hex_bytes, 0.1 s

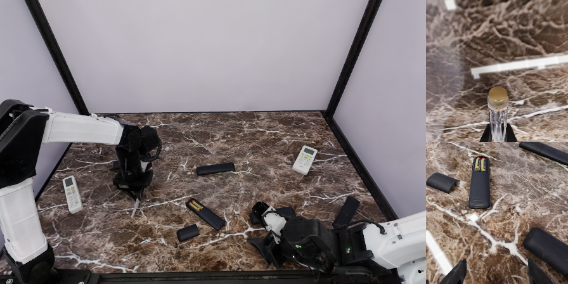R 116 608 299, -59 58 56, 68 0 73, 57. L -240 633 430, -1 99 -16, 99 -1 -12, 13. Camera 663, 0 68 74, 100 1 0

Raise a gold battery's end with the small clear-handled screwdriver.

80080080080080080063E8078027F77FD809801FFF
